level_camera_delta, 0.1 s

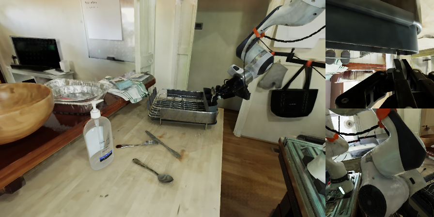R 283 304 755, -79 51 -35, 38 -4 -92, 4. Camera 484, 2 44 90, 100 -4 0

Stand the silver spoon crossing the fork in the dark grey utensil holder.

R502501498500500500496
